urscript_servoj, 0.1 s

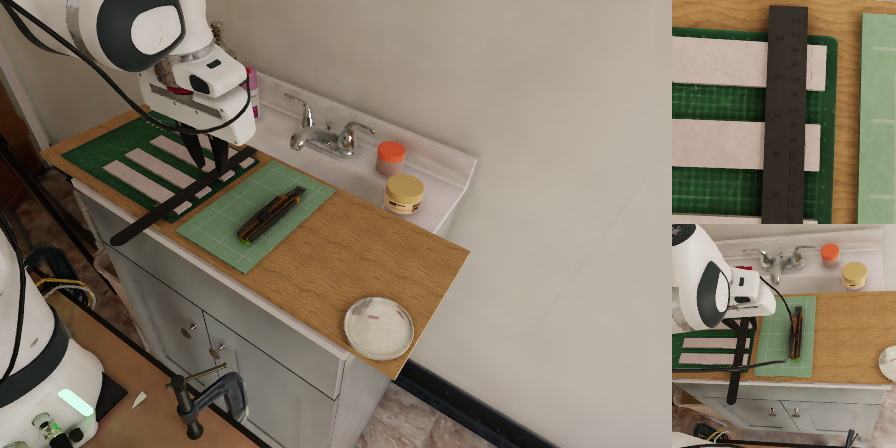R joints -12 -18 23 -162 6 149 50, 374 49 80, 9 -2 -100, 1 -100 2, 40. Camera -36 -420 533, 63 34 -70, 53 -85 7
servoj([-0.2163, -0.3176, 0.4009, -2.8235, 0.1094, 2.6028, 0.8750])
rq_move(129)

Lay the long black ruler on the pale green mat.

servoj([-0.2221, -0.1995, 0.4397, -2.7074, 0.0939, 2.5252, 0.9464])
rq_move(133)
